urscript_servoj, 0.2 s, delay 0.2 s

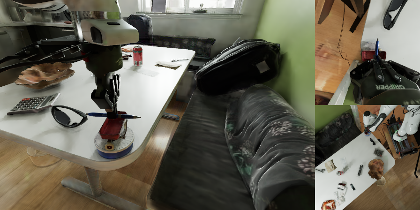R joints -14 14 -11 -140 6 156 21, 437 -216 98, 0 -2 -100, 78 62 -2, 10. Camera 263 -508 317, 66 55 -51, 65 -76 3
servoj([-0.2469, 0.2501, -0.1846, -2.4500, 0.0985, 2.7236, 0.3686])
rq_move(225)

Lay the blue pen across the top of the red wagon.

servoj([-0.2634, 0.2734, -0.1642, -2.4279, 0.1425, 2.7202, 0.3209])
rq_move(255)
